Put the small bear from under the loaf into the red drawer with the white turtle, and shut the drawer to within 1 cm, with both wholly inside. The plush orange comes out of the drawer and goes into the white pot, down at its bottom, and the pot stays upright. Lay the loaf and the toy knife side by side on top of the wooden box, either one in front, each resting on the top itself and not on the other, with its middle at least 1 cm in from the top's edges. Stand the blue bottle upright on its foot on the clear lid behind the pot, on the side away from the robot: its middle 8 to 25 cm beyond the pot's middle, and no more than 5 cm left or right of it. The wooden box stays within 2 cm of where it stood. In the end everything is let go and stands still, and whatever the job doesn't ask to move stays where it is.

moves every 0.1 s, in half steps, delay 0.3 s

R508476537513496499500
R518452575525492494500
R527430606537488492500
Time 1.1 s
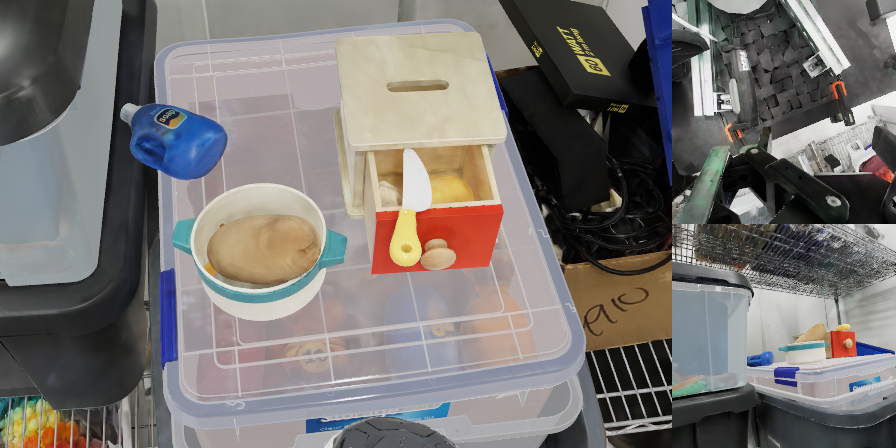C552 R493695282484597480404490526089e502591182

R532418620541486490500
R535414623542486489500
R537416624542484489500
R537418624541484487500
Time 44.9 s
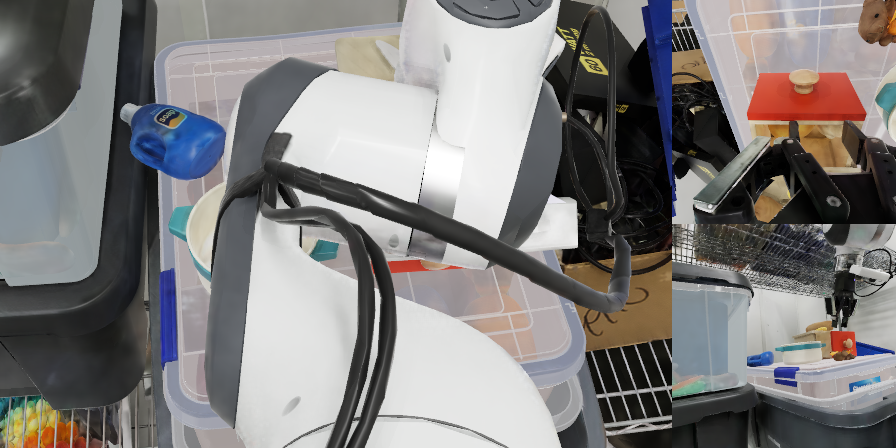C552 R520663384500594534400502493044e501589244

R510506541510496501500
R508508540510496501500
R507508533508496503500
R506508528508494503500
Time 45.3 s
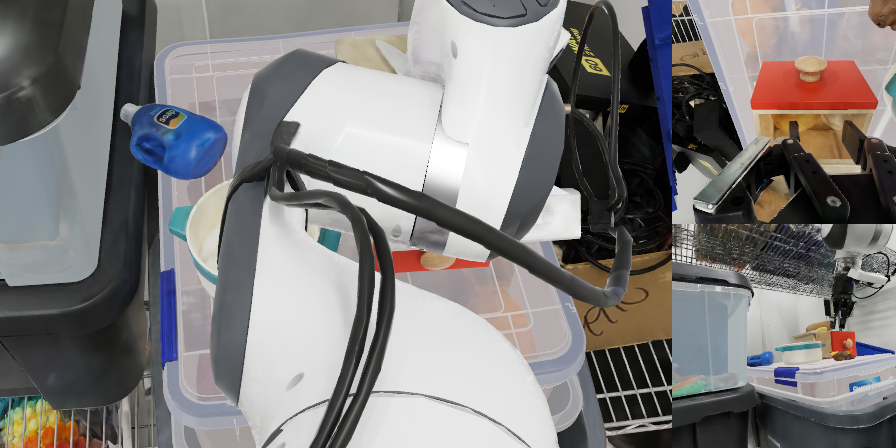C552 R521663388499593537400502493044e501591247

R506506523507494501500
R504504521507496501500
R503504520507496501500
R504504518506496503500
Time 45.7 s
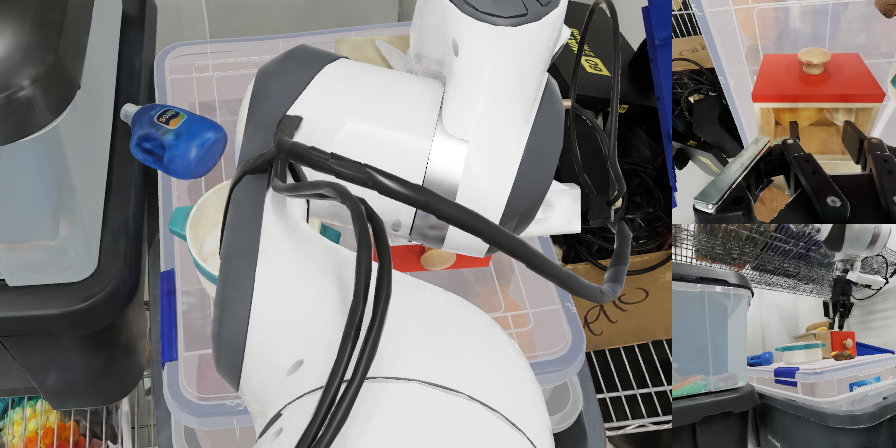C552 R521663390499593538400502493044e501591248

R504506516504496501500
R503506511
R501502507
hold
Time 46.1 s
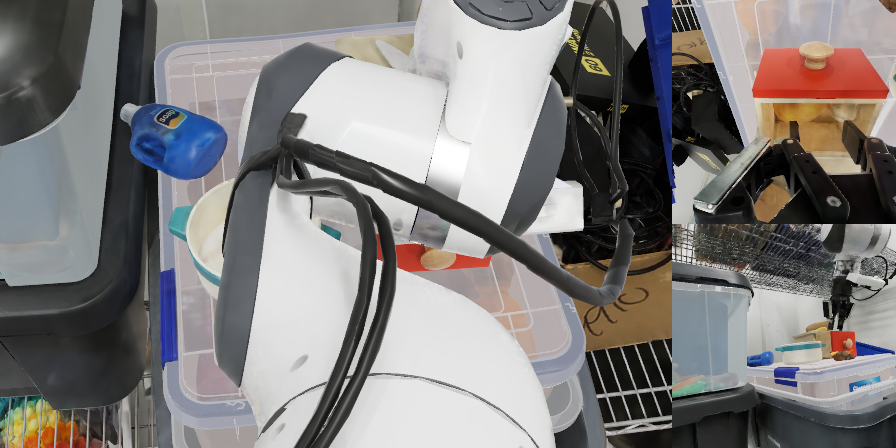C552 R522663391498592539400502492044e501591249

hold
hold
hold
hold
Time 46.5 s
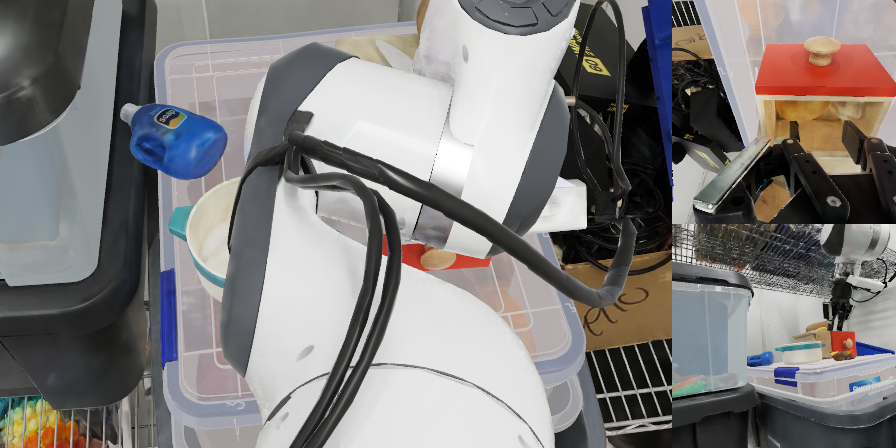C552 R522664393498591540400502491044e501592250

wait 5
R500514494490502501500
R500526494482502501500
R500538494473502501500
R503544500469502500500
R504534496476504499500
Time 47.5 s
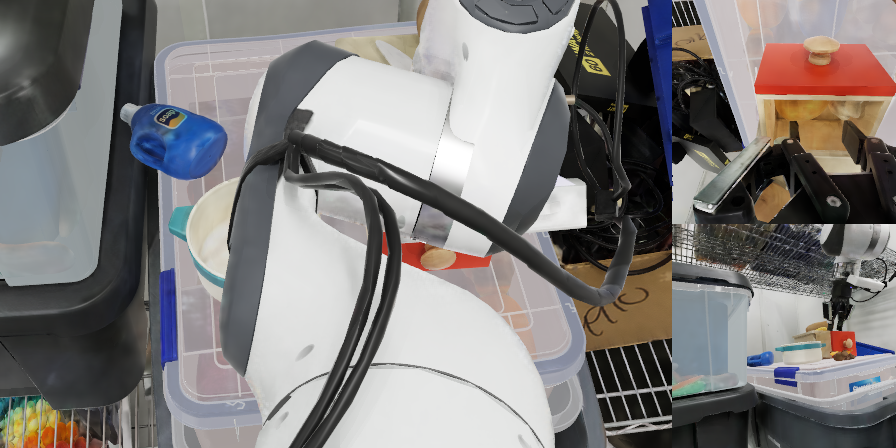C552 R522664392498592539400502490044e501592251

R506522489486504497500
R504510476493504499500
R506502463496504499500
R506500452496504499500
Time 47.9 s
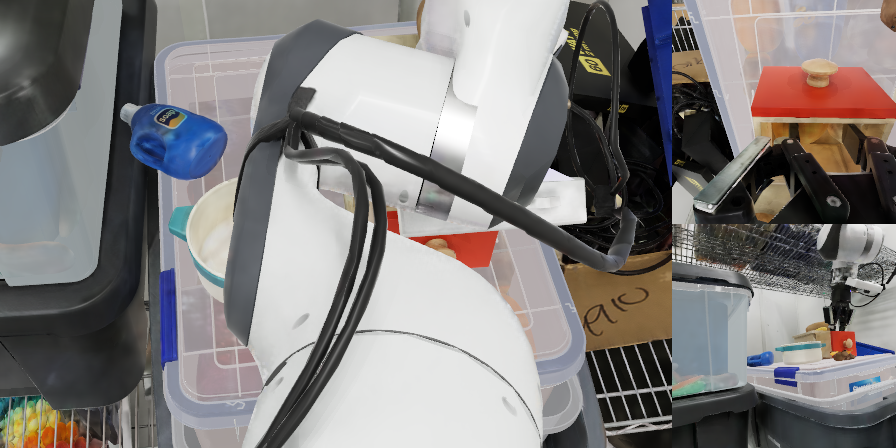C552 R522670390497596528401500489044e500594255

R507498442496504499500
R509498458492516500500
R509498475490526501500
R507500487490530501500
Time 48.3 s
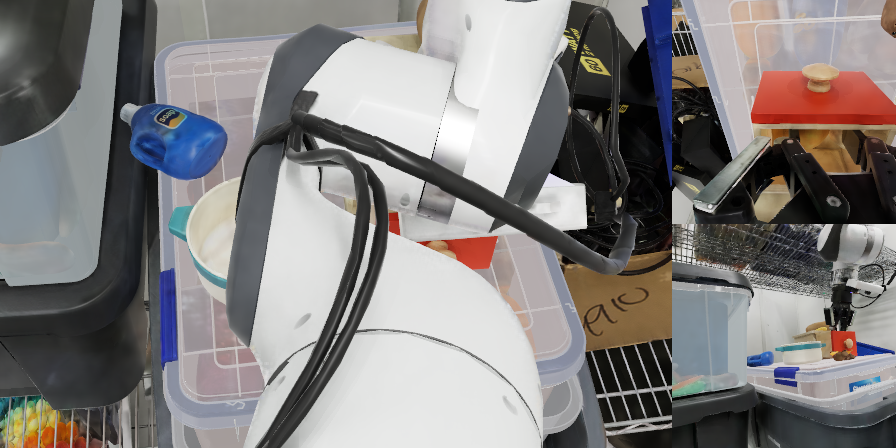C552 R522671389497596527401499490044e500594255

R508502497487536499500
R511502503486544494500
R513504507484548490506
R513506510484552487506
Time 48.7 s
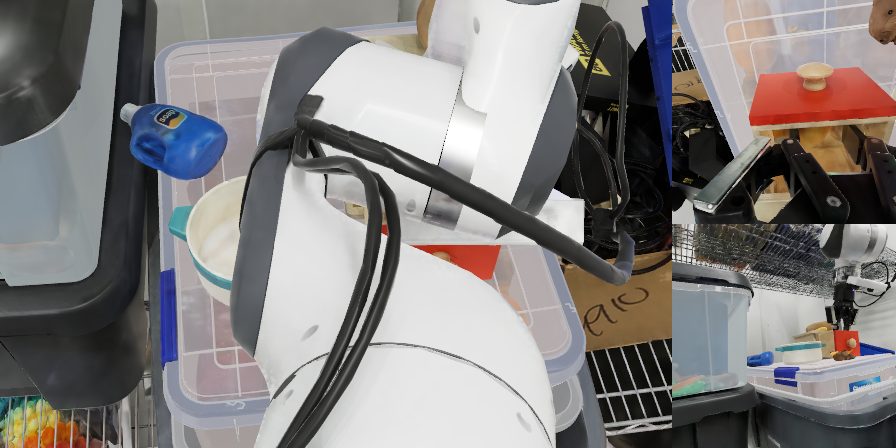C552 R522670386496597525400496499044e501594253

R513506510484552487508
R514506509486554486500
R516504510484554484506
R516504507484554484500
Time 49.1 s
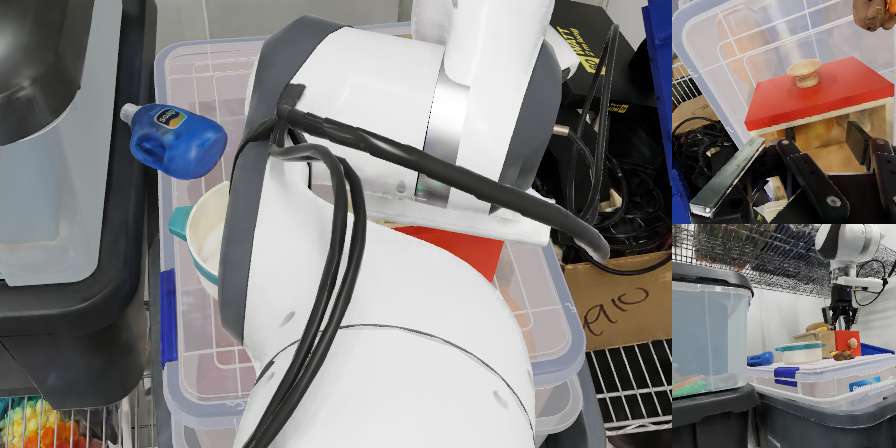C552 R522670387501598520402497520051e500595256

R513502507489540486500
R513500504490526487500
R513498501494516489500
R513496499496510490500
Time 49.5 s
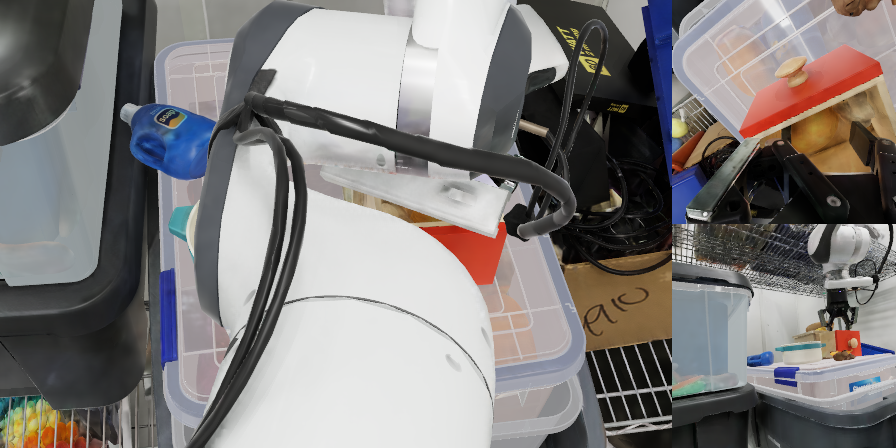C552 R523671388507599513410501543057e498598261

R513496496496508490500
R511496494496508490500
R506496497496506493500
R501498499497504494500
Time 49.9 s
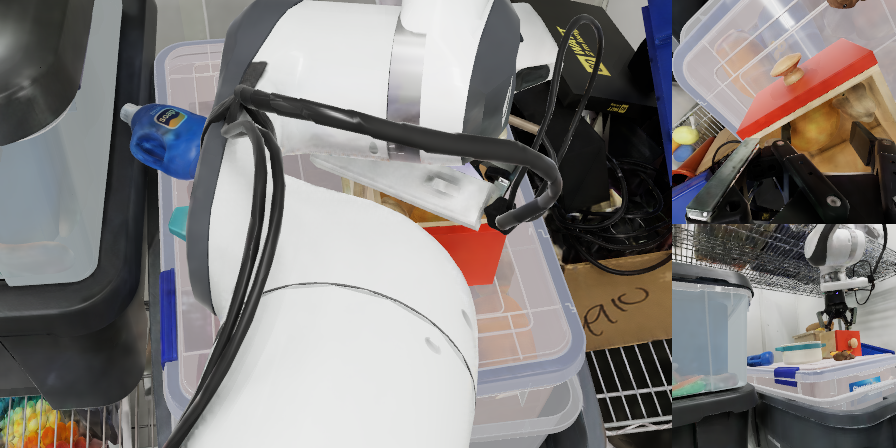C552 R523672389509599511413503548057e497600263

hold
hold
hold
hold
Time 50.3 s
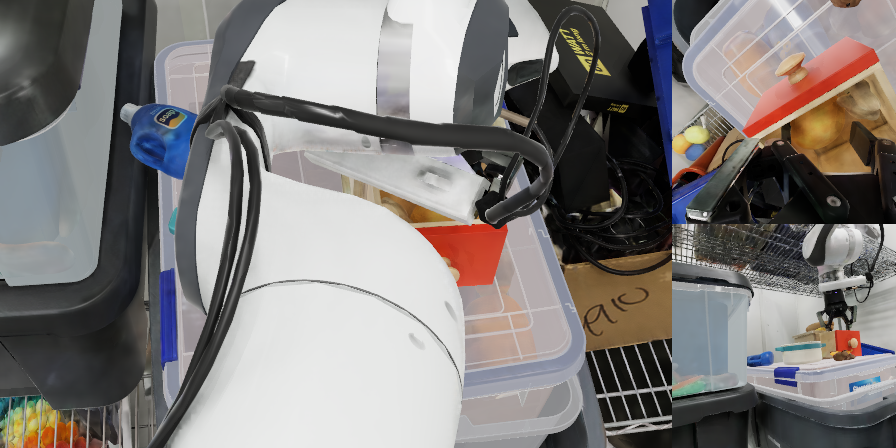C552 R524671388513599509414507551057e496601264

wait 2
R501512501
R503522503
R504530504
R506536506
R507532507
R507530507503498503495
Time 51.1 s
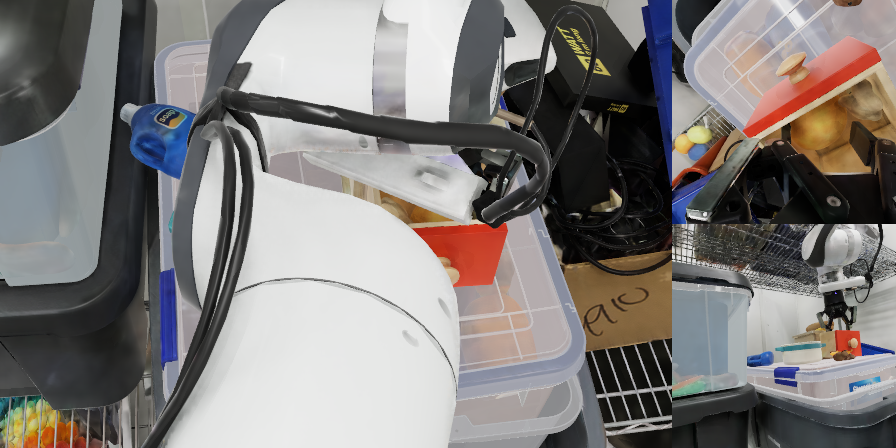C552 R524672388514599508414508551057e496601264

R506528506504498501495
R504524507506498503500
R504528504
R503526506504498504500
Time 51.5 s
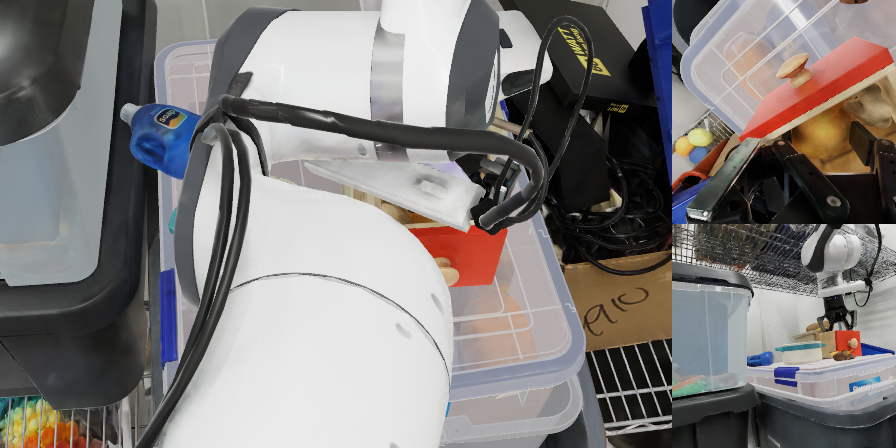C552 R525675389515599507415509551054e495602266

R503524506504496504500
R501524504504496504500
R501522504504496504500
R501520504504496504500
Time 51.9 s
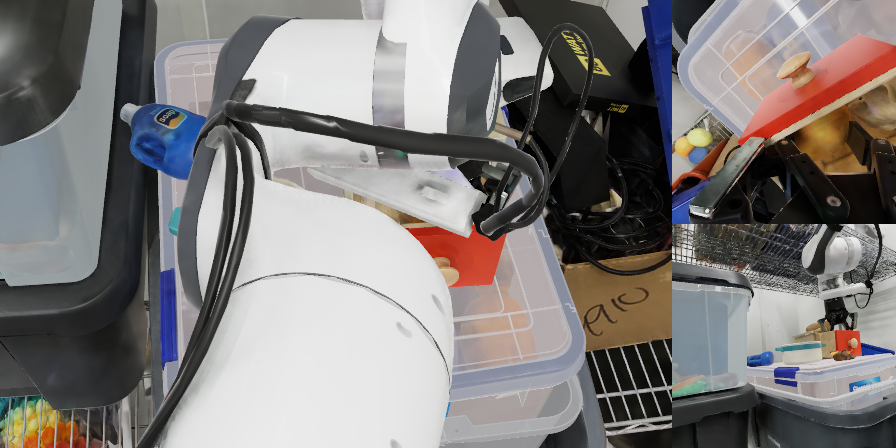C552 R525677389515599507415509551052e495602266

R500520503504496504500
R499518504504496504500
R500518503504496504500
R499516501
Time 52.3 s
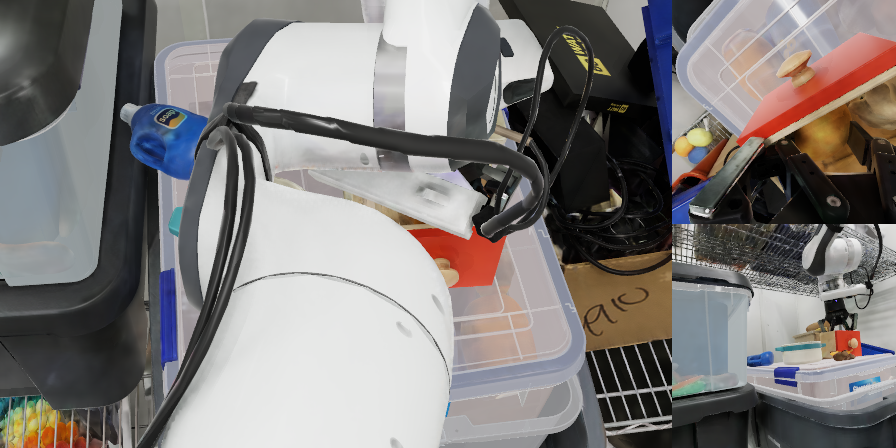C552 R526677389515599508415509551052e495602266

R497512500
R494510500
R494510500
R494510500
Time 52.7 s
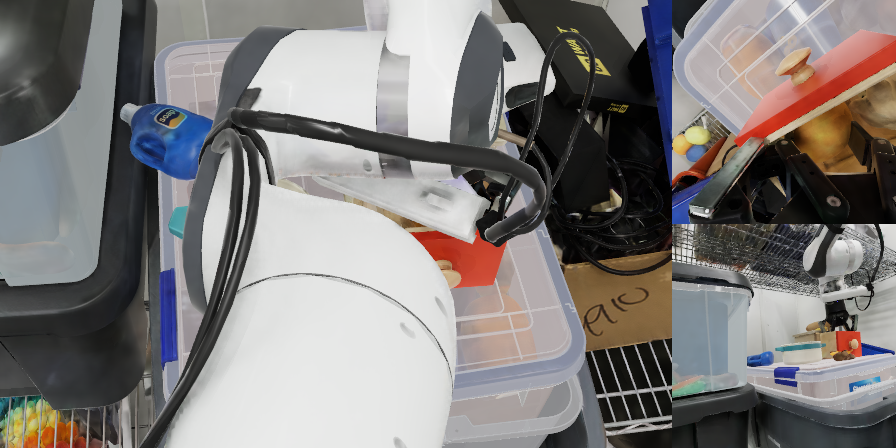C552 R526678390515598509414509551052e495602266

R494510500
R494510500
R494510500
R494510500
R494510500
R494510500
R494510500501500504487
R494510500501500504487
R494510500501500504489
R494510500500500503489
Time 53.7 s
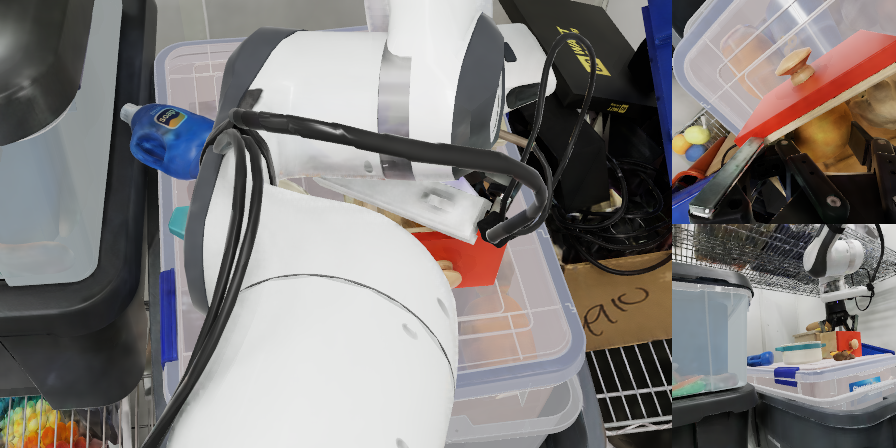C552 R526678390515598509414509550051e495602266

R494510500500500503489
R494510500
R494510500
R494510500
R494510500
R493490499504500504490
R492470497510500504490
R492452497517498506490
R490436493523494509490
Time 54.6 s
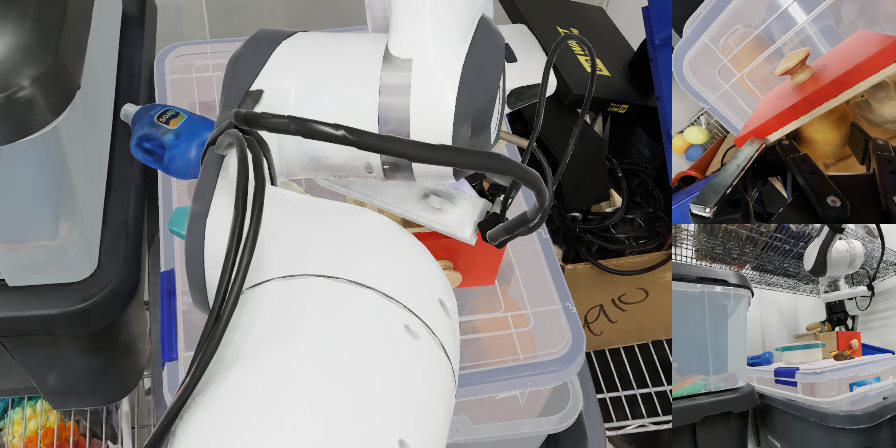C552 R526678390515598509414508550050e496602265

R489428486528490511490
R486424480531486514490
R483422475534484514490
R483420472534484514490
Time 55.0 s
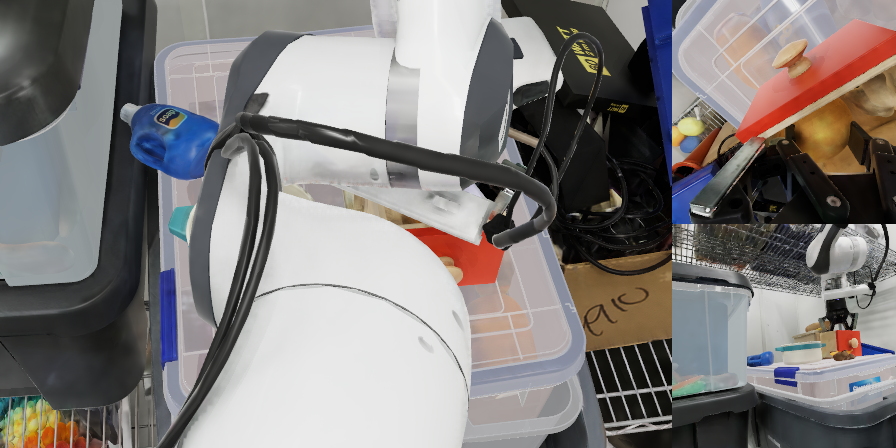C552 R526676391514598515414505550050e496600263

R476398465540488511490
R472376460544490510490
R470400462533494510490
R475434463518494507490
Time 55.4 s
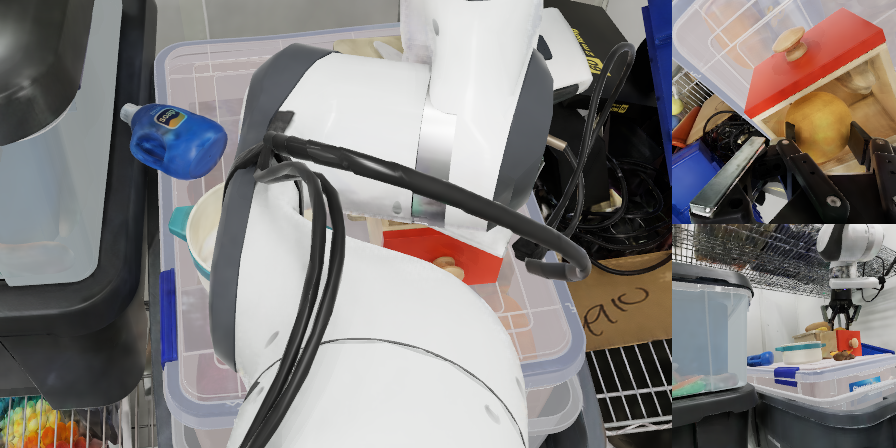C552 R526665392508594534410491544050e499593252

R483466472508496503490
R489486486
R492492494
R493490496
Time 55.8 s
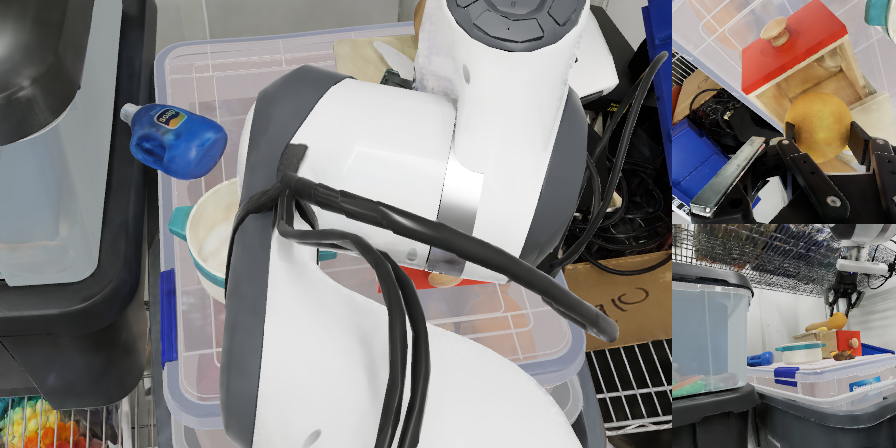C552 R524652388503587549410481540050e502588240

R496486496
R500486494
R503490494
R504496496
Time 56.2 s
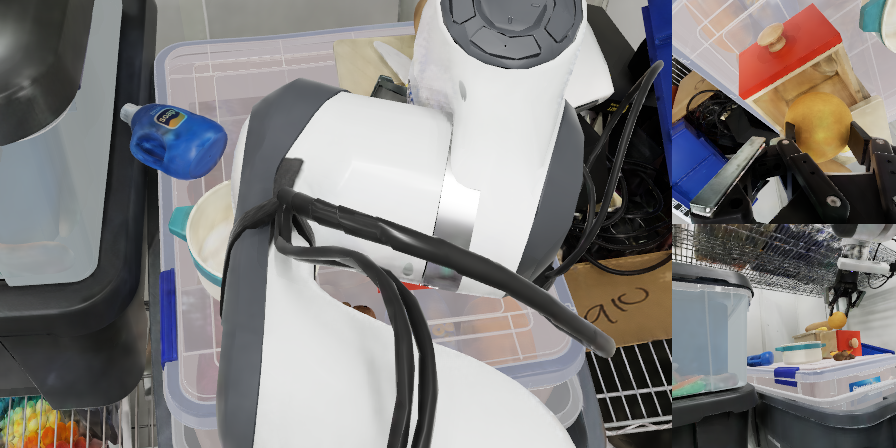C552 R522653387502587550410480538050e503587238

R503500497
hold
hold
hold
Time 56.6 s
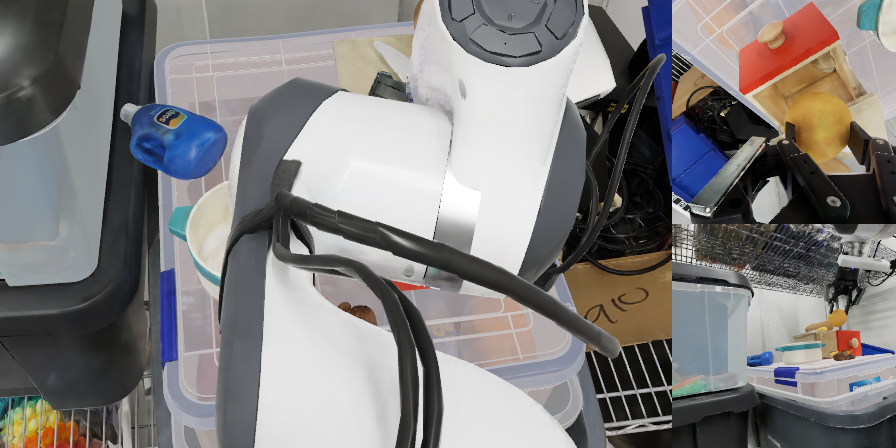C552 R523651387502586550409481538050e503587237

hold
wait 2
R473500493494494500490
R442498484490488499490
R418494477486482497490
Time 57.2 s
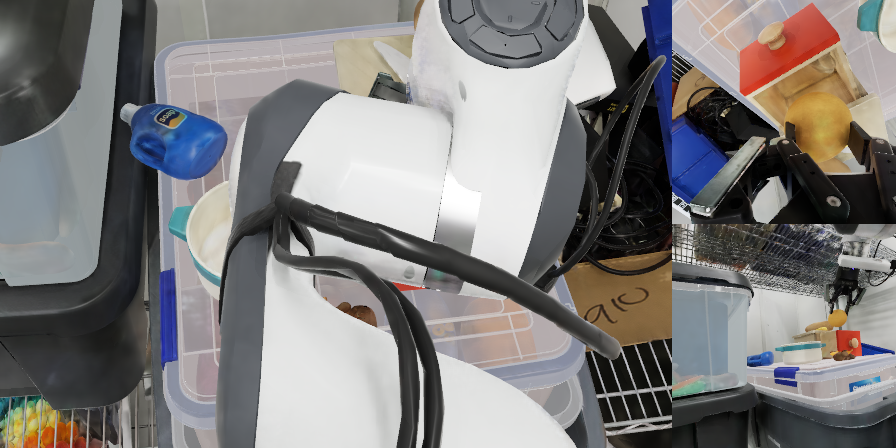C552 R523651387502586550410481538050e503587237

R431490482487484499490
R428490484489484497490
R425494487490482496490
R415498489489480494490
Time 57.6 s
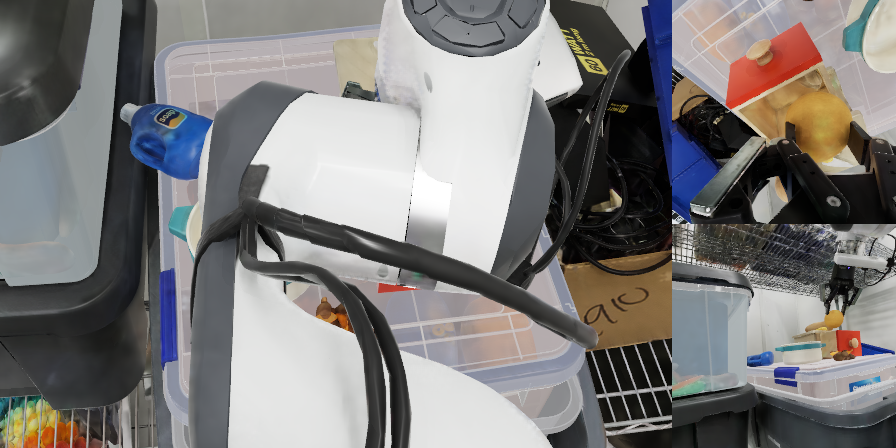C552 R515652385501589546407483534050e502587236

R434498493493484496490
R432504503497484494490
R431512510499484493490
R421522514500482492490
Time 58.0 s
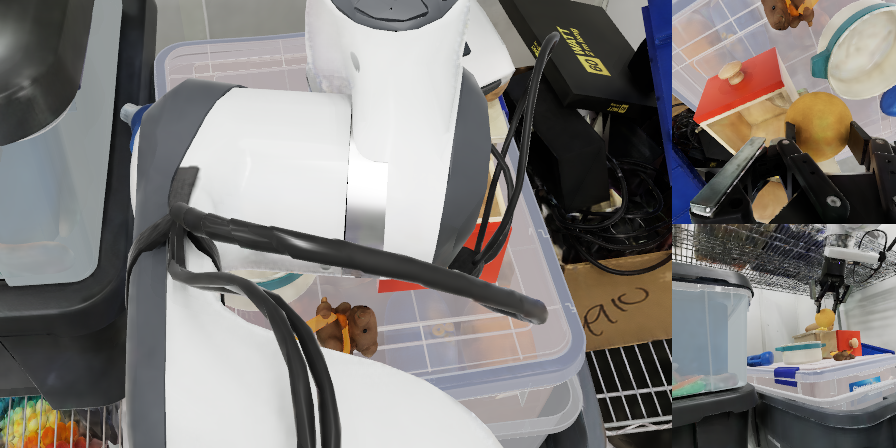C552 R503652382498591542405486527050e501587235

R436522515500486494490
R439536518496484493490
R442548524494484492490
R441552528493482493490
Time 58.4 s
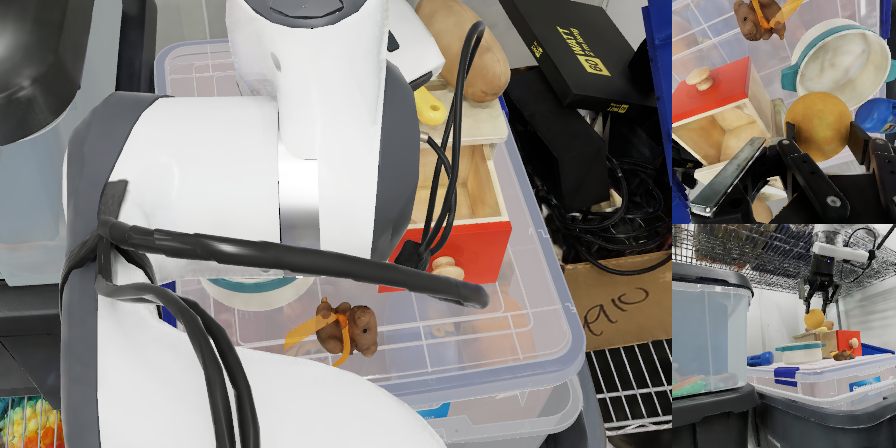C552 R492653382498591541402489519050e499587236

R453564530484482493490
R469566531479482493490
R484564530475484494490
R489544528482488499490
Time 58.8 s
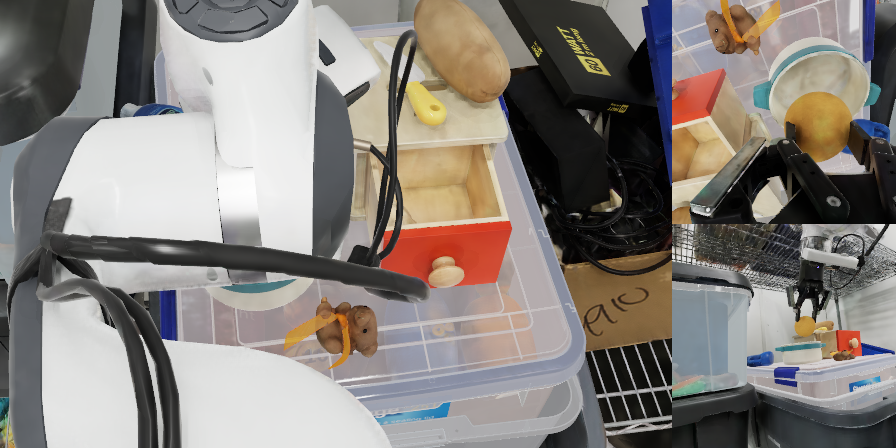C552 R483660382498593537401492513050e497588239

R491538528483490500490
R496532524484492501490
R496530521483492503490
R494528520486492503490
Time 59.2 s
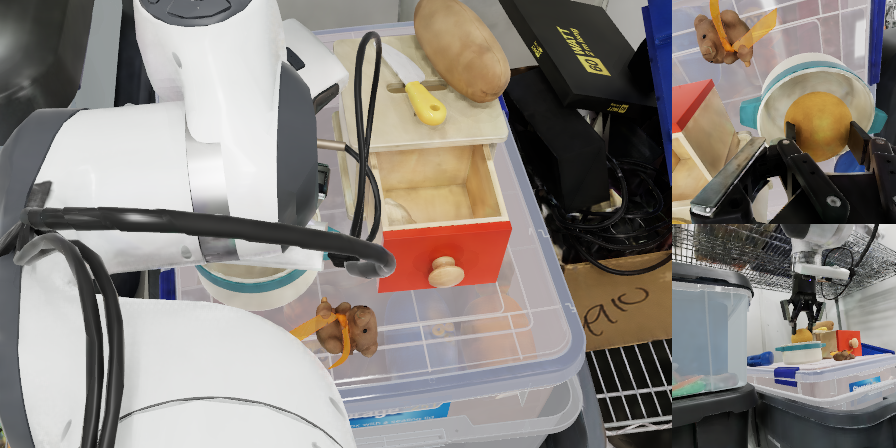C552 R481669383500596527400498508050e493591247

R493524521487492504490
R491524520489492506490
R490522518489492506490
R491522517489492506490
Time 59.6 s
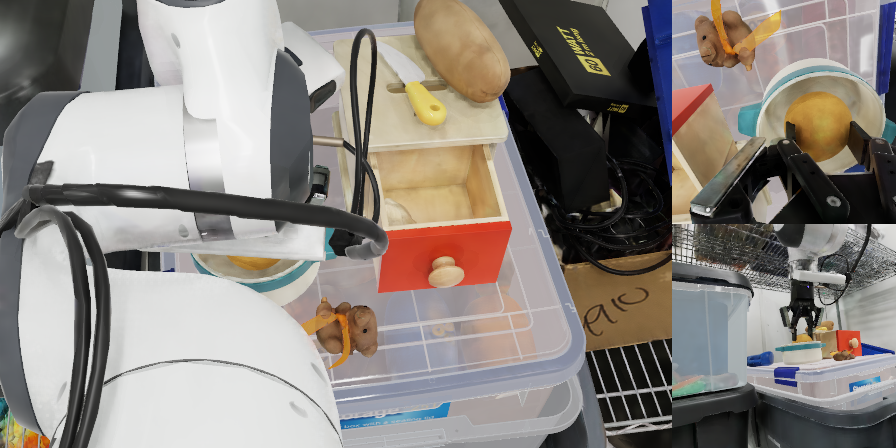C552 R481673383502598520400501507050e491593251

R491520517489492506490
R489514517493494507490
R489508517496494507490
R490504516496494507490
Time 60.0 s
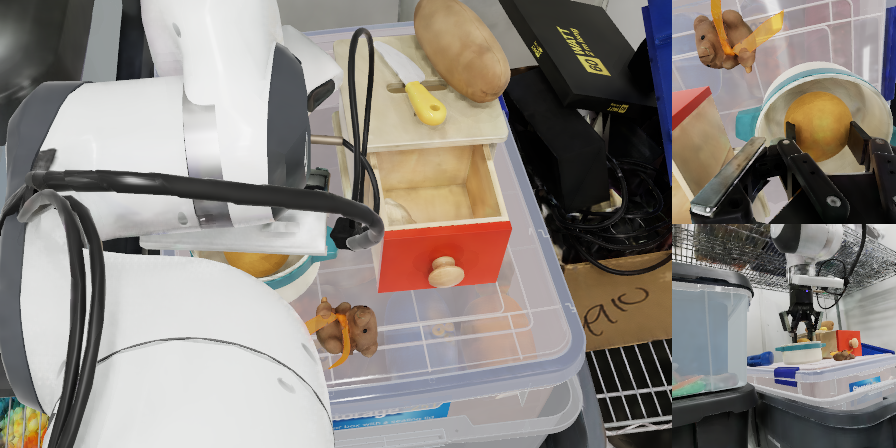C552 R481676384503599516400502506050e490595254

R490504513496494507490
R490504513497496508490
R493504513499496507490
R497504508
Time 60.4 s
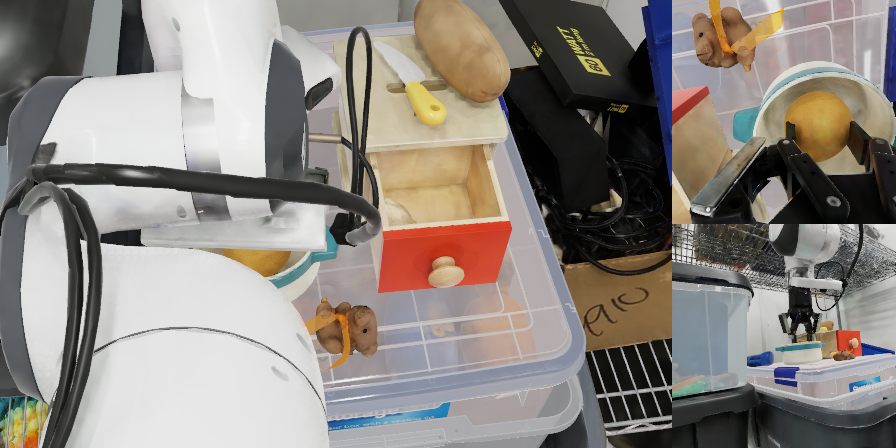C552 R481677384503599514400502505050e490596256

R499502504
hold
hold
hold
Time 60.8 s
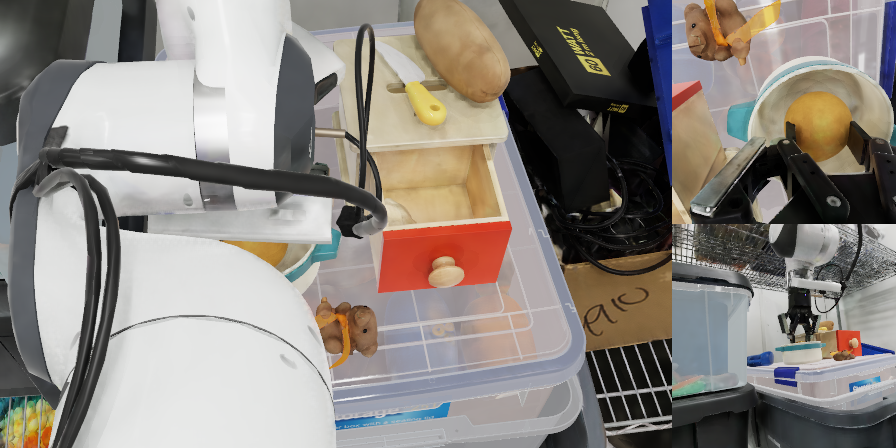C552 R480678386499599513400499503050e490597258

hold
hold
hold
hold
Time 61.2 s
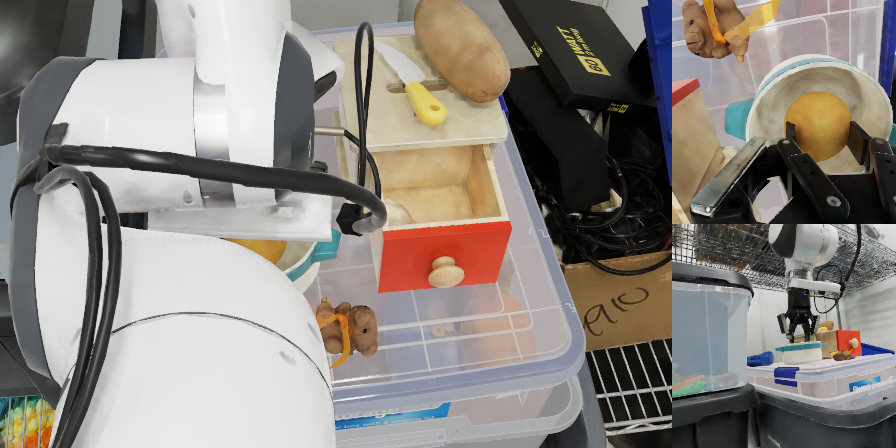C552 R480678386499599513400499502050e490598259

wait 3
R500500497500502500519
R500500497500502500519
R500500497500502500519
R500500497500502500510
hold
hold
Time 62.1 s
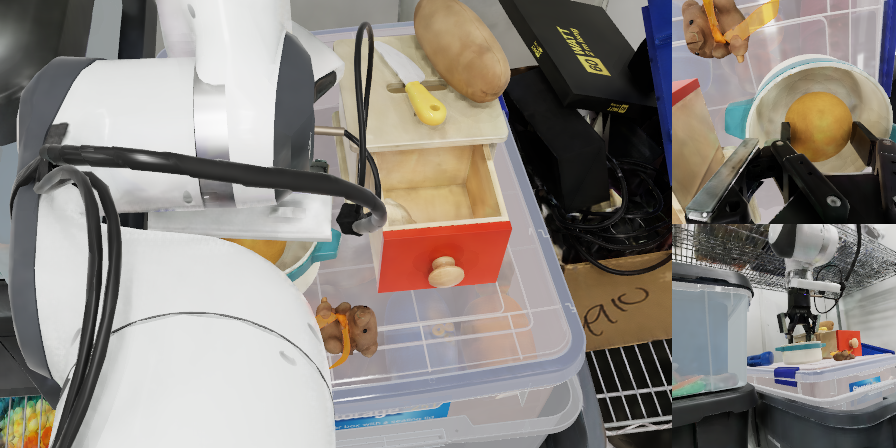C552 R480678386499599513400499502062e490598259

hold
hold
hold
hold
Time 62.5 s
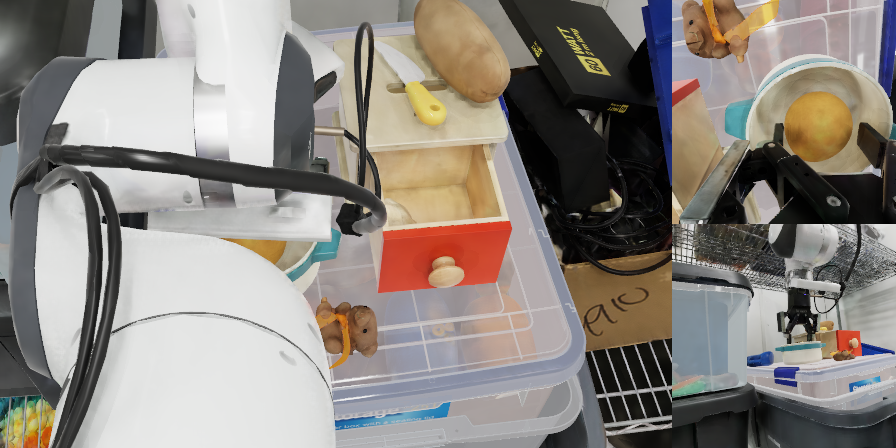C552 R480678386499599513400498502069e490598258

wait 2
R503460492511498500500
R506418483523498500500
R527422465524490499500
R548440441521484496500
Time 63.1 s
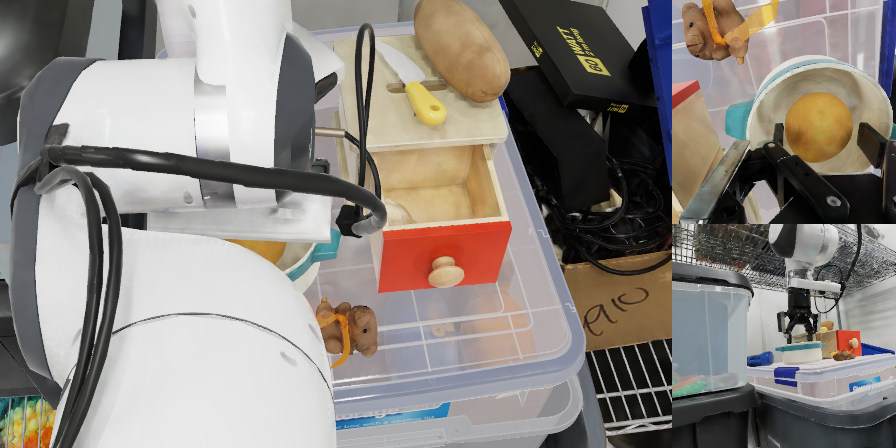C552 R480678386499599513400498503069e491597257

R559472432516480493500
R567500428506478492500
R567516431500478492500
R564520439496480493500
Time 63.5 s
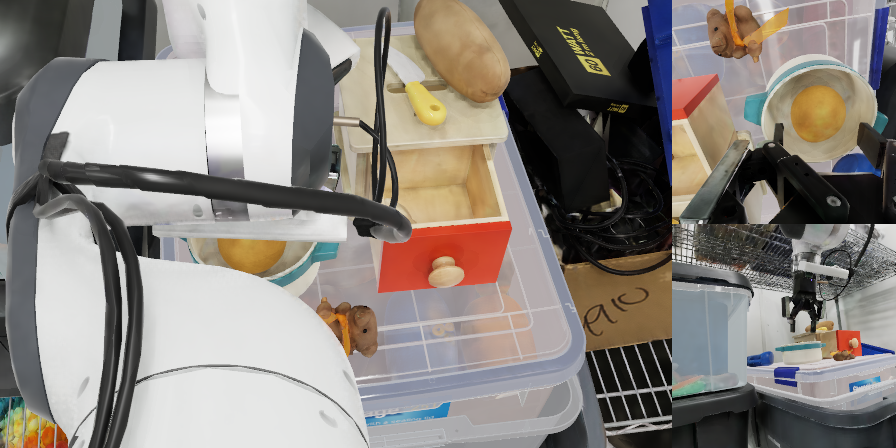C552 R483667382498598522400497501069e494592249

R550514462499484493500
R544512470497486494500
R538510476494488494500
R538510479492488494500
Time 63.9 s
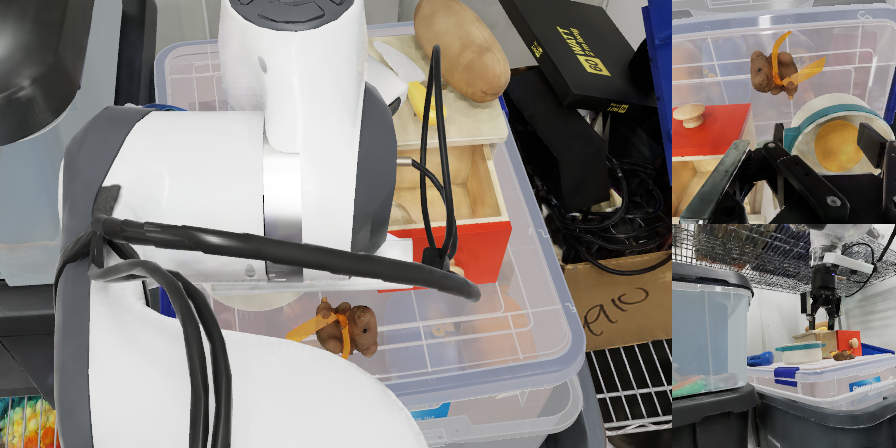C552 R492669371497598520400498493069e498588239

R537508480492490494500
R533504484493492496500
R528502489494492494500
R525500489496492496500
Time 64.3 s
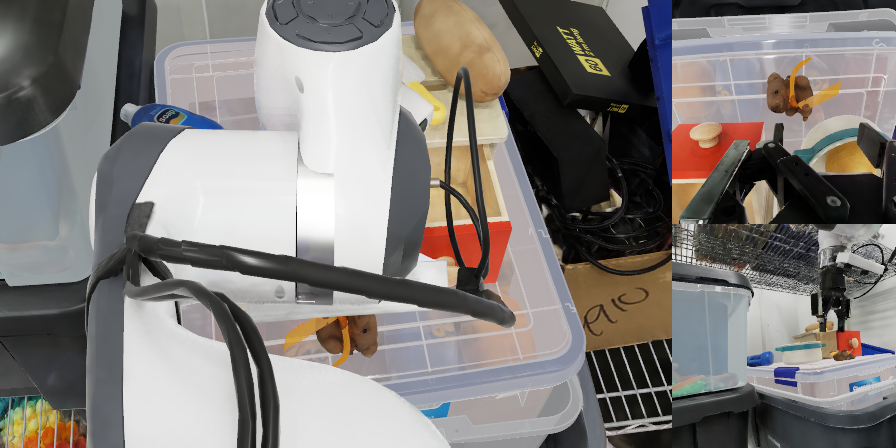C552 R496671366497599516401498490069e500587237

R524500490496492496500
R525500492496492496500
R524500493496492496500
R521498499497494494500
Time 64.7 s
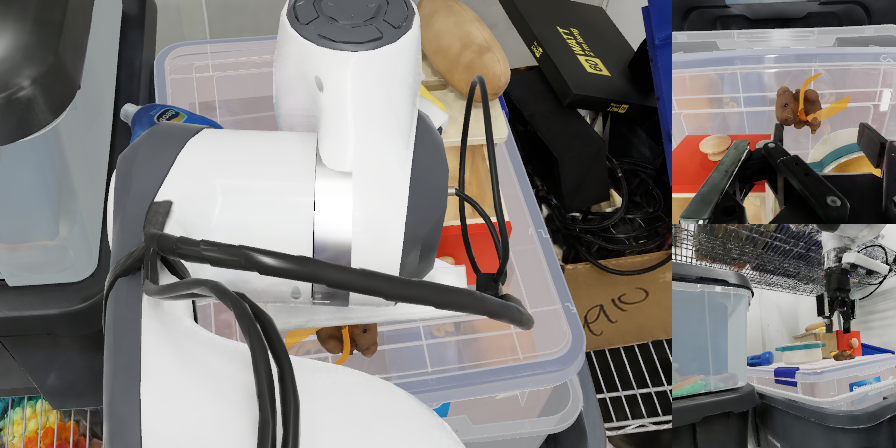C552 R499672363497599512401498489069e500587237

R517496503499494496500
R516496504500494494500
R514494506501494496500
R514494506501494496500
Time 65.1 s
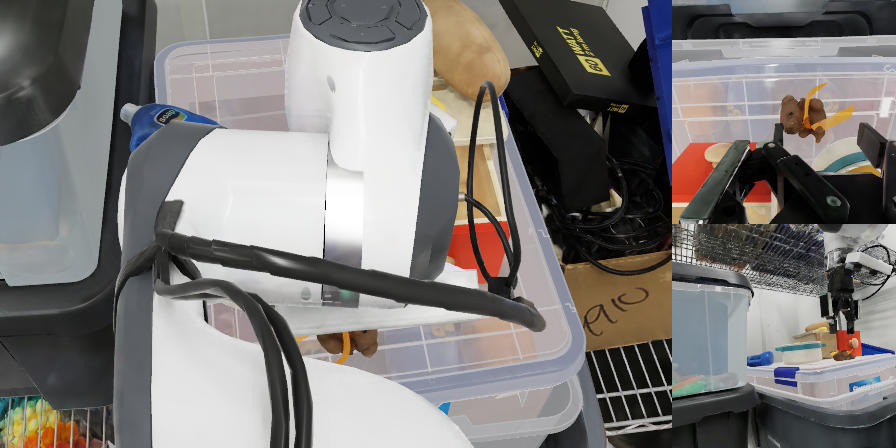C552 R501673361497599510401498488069e501587236

R514494506501494496500
R513494507501496496500
R508496506
R503496506
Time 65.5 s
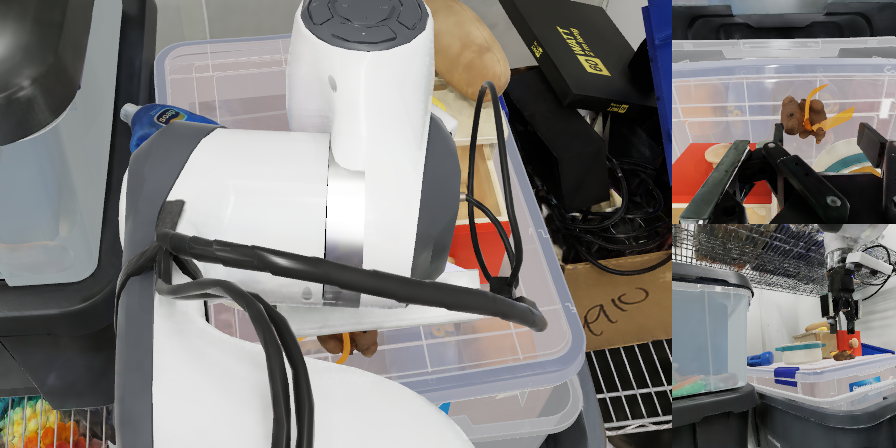C552 R501673361497600509401498487069e501587236

R499496507
R499498507
R500498506
R501500504
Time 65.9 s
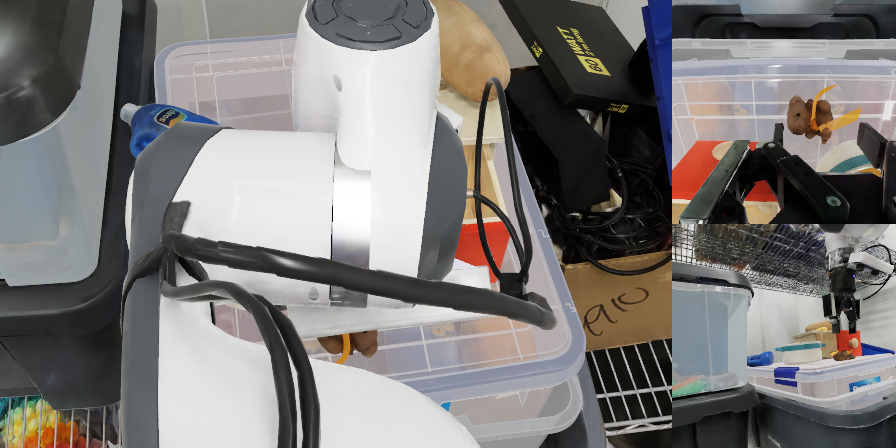C552 R503672361498600510401500486069e501587236

hold
hold
hold
hold
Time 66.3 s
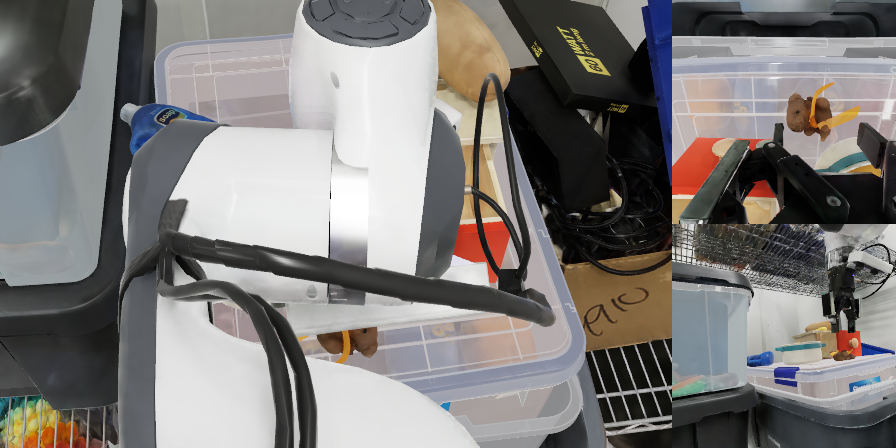C552 R502672362499599510401500486069e501587236

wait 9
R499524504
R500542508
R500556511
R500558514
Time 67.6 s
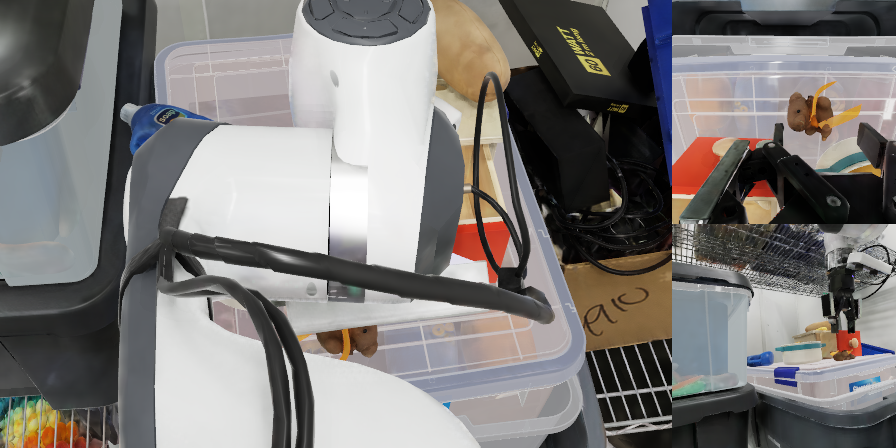C552 R503672362499599510401500486069e500587237

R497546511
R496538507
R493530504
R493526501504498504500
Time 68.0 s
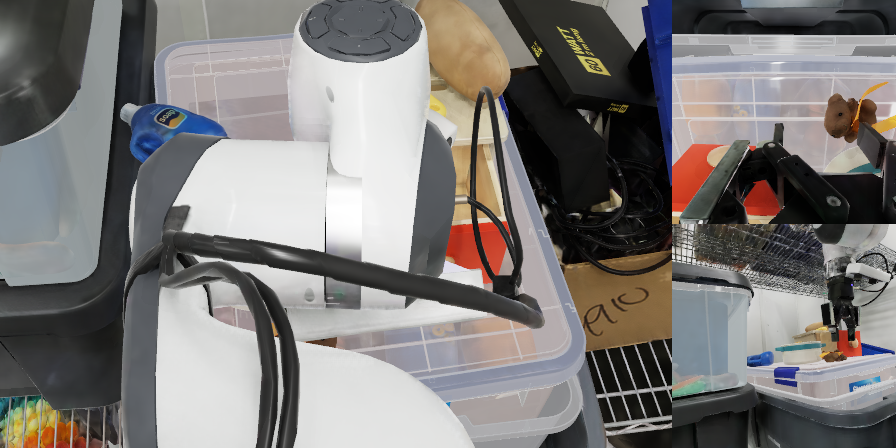C552 R503679363500600508401502486069e500588240

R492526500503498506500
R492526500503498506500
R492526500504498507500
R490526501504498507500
